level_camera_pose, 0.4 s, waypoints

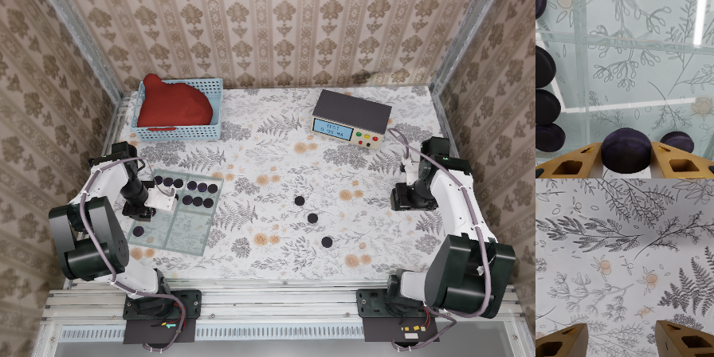R 343 846 391, 1 99 15, 100 -1 0, 41. L -374 890 405, 0 100 -1, -7 -1 -100, 28. Camera 944, -3 87 49, 100 4 0
R586712348501599515600499500041 L407722351500600499493499400028

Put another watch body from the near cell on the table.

R586712348501599515600499500040 L407722351500600499493499400018
